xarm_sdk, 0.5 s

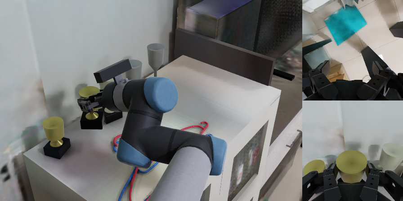R 380 -705 151, 84 -30 -45, -33 -94 0, 51. L 329 256 9, 0 -1 -100, -66 -75 1, 85. Camera -119 -2 724, 34 -75 -57, -91 -42 0
right.set_servo_cartesian([379.7, -705.2, 151.2, -179.8, -63.1, -19.7])
right.set_gripper_position(508)
left.set_servo_cartesian([329.1, 255.6, 9.2, 179.6, -0.2, -41.3])
left.set_gripper_position(849)

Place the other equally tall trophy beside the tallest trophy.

right.set_servo_cartesian([391.3, -709.3, 139.1, -179.5, -63.0, -19.8])
right.set_gripper_position(354)
left.set_servo_cartesian([329.0, 255.6, 9.2, 179.5, -0.2, -41.3])
